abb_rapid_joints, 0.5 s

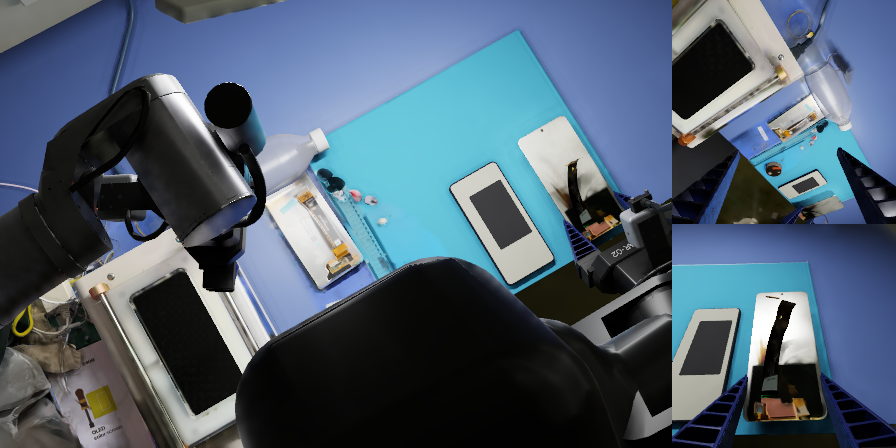R joints 51 -36 7 -101 -13 -16 -73, 134 -387 38, 82 0 -57, 0 -100 0, 72. L joints -84 37 -68 -103 83 89 -53, 313 9 222, 0 0 -100, 85 -53 0, 100. Camera 122 -6 1163, 14 -8 -99, -49 -87 0
T_ROB_R: MoveAbsJ [50.8,-36.4,7.2,-101.5,-12.9,-15.8,-73.3], vmax, fine, tool0;
T_ROB_R: g_MoveTo 71.6;
T_ROB_L: MoveAbsJ [-84.4,36.9,-68.1,-102.9,82.8,88.8,-53.5], vmax, fine, tool0;
T_ROB_L: g_MoveTo 99.7;

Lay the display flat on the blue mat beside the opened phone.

T_ROB_R: MoveAbsJ [47.3,-35.2,8.9,-96.1,-12.2,-17.8,-73.5], vmax, fine, tool0;
T_ROB_R: g_MoveTo 59.7;
T_ROB_L: g_MoveTo 100.4;
